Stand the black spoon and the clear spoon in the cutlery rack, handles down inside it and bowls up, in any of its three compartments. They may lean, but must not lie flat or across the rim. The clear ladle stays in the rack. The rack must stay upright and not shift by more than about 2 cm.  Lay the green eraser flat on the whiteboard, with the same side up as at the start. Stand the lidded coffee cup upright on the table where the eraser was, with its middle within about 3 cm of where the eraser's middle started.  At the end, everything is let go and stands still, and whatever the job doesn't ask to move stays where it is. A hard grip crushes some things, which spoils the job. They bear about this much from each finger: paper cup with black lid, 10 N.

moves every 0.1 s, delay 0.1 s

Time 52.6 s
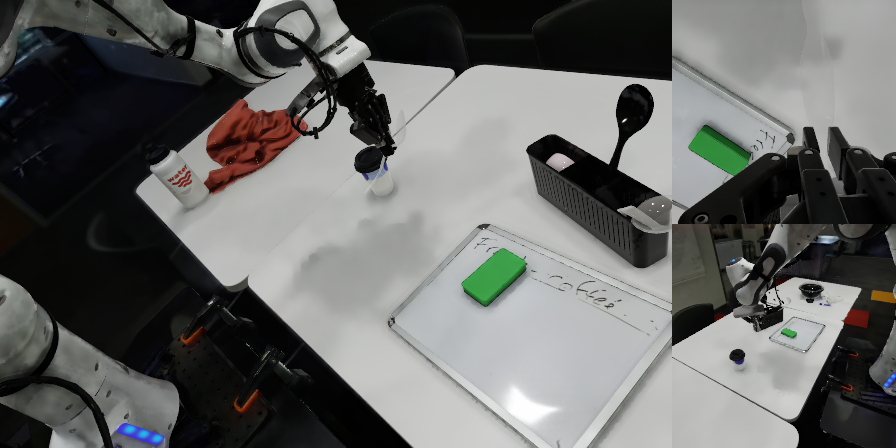C539 R475623428517596477534516593015e383500378

R585481468493505482490
R587481468493506482490
R587482468493506482490
R588482469492506481490
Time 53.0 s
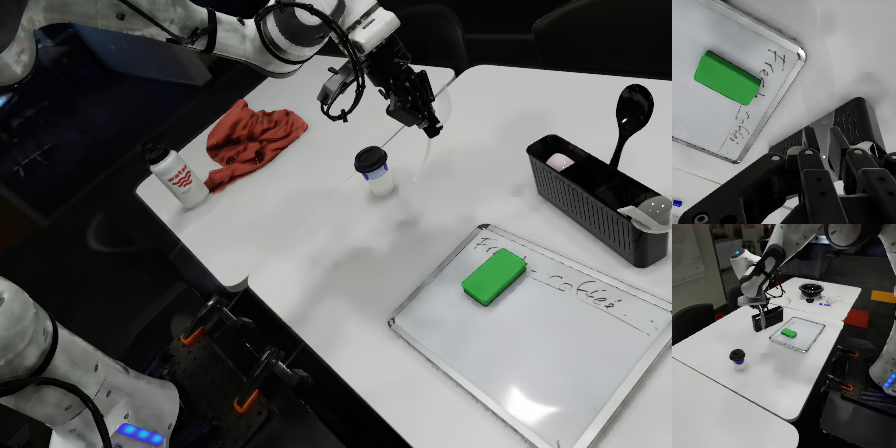C539 R498614417530591471544513589015e387503379

R583485472492506482490
R578488475492505482490
R564494482493504485490
R552498487494503487490
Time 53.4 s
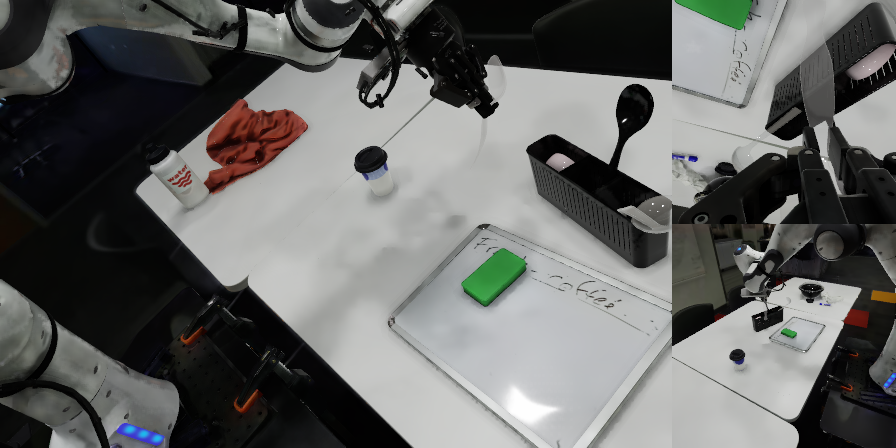C539 R520607407542583464553510584015e393509380

R535502495495501491490
R523505500496499494490
R515506502496498497490
R511506502497498498490
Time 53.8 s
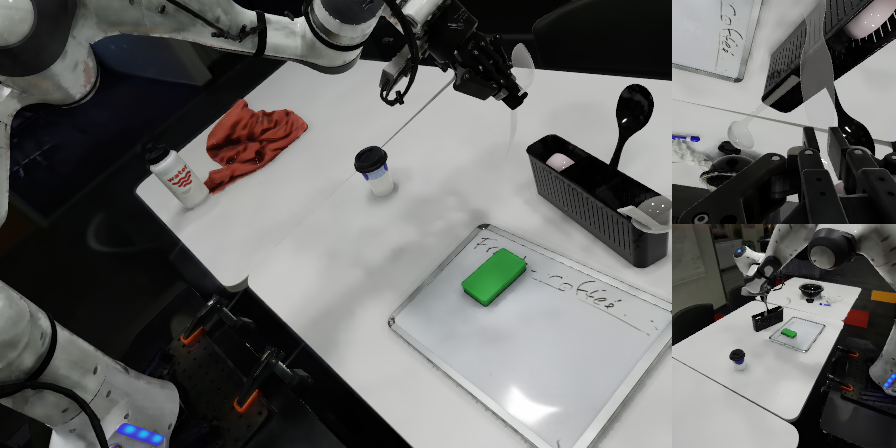C539 R528605404547579461557507582015e396514382

R510505501497498498490
R510505500497498498490
R508506500
R506506501
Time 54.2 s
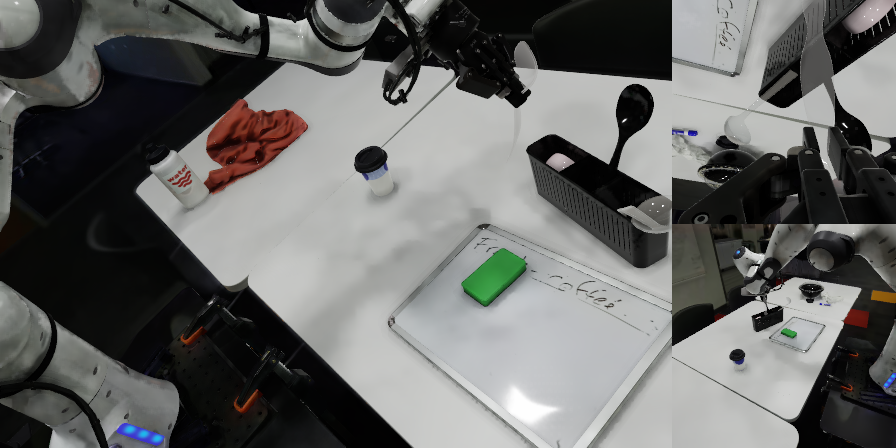C539 R530605404549577459556508582015e396515382

R503505502
R501502502
R499500502
R498498501
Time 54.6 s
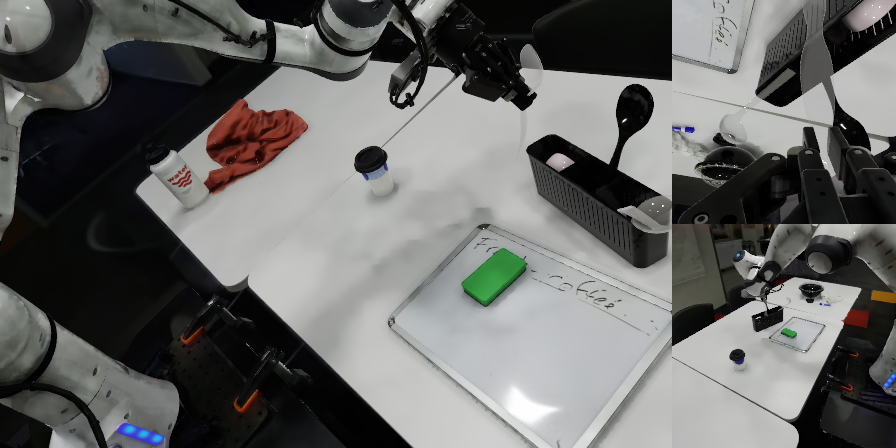C539 R532607404549577459555509583015e398517382

R498499501
R497499500
R497499500
R498499499
R498499499
R498499499
R498499499
R505499497499502498490
R512498495497503496490
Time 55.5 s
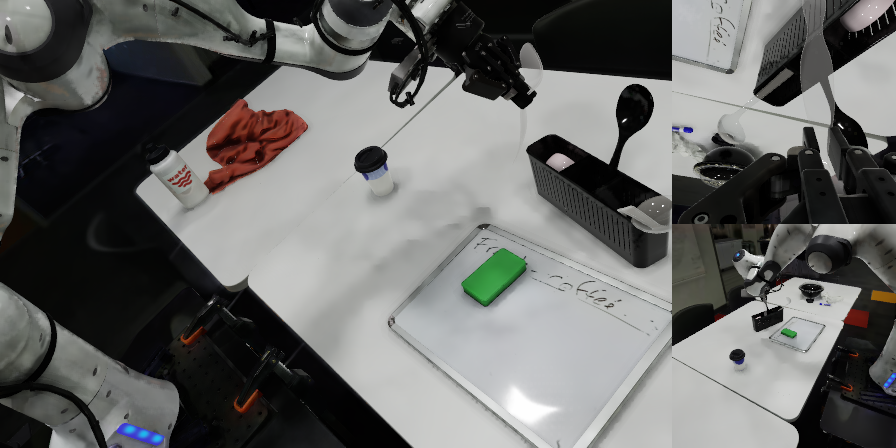C539 R532607405550577459555508583015e398517382

R520496491496504493490
R528495489494504491490
R536495485493505489490
R541496483492506487490
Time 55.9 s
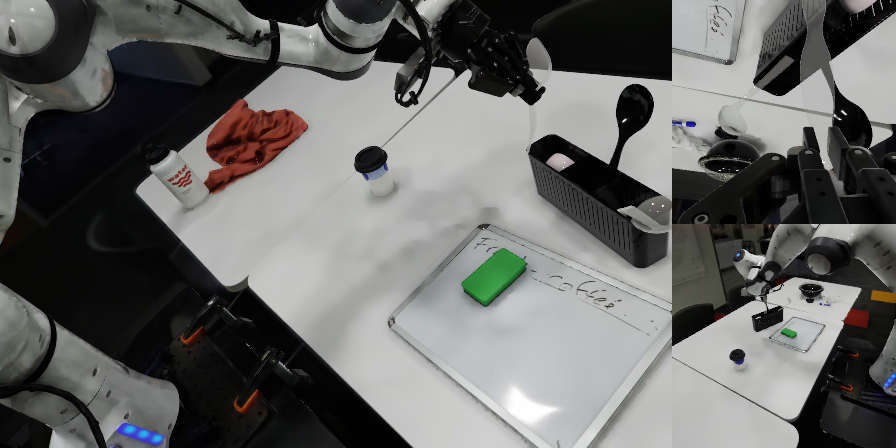C539 R537605402553573457559506581015e400520382

R542499484493506487490
R540502487493506487490
R534507492494504490490
R528510497495503491490
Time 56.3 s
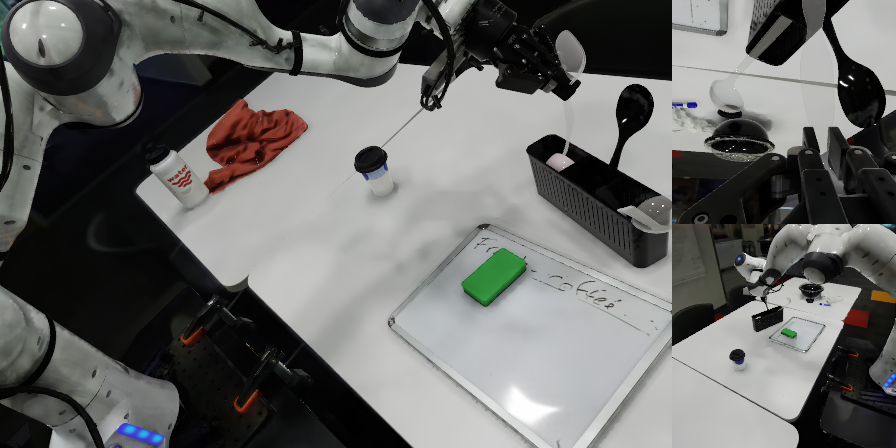C539 R547605396557566452564501577015e404527382

R519515501497502494490
R512518504498501496490
R507525507
R504531508
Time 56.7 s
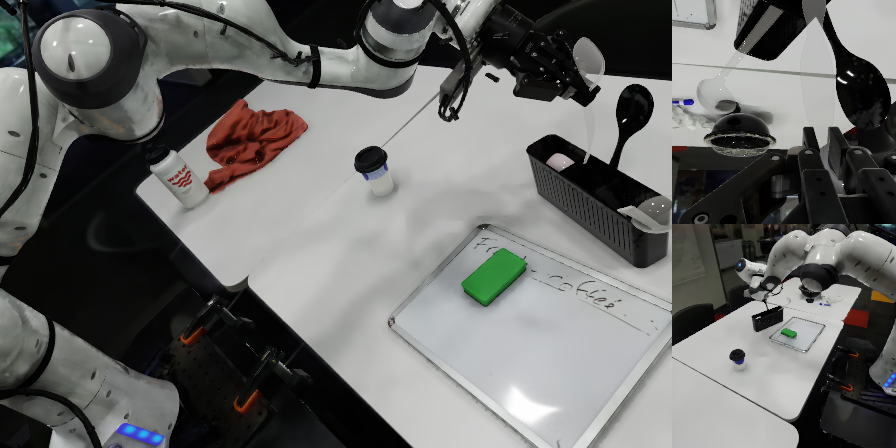C539 R550609395559564450565499576015e407533382

R502540509
R501547509
R502550510
R502550510500499500490
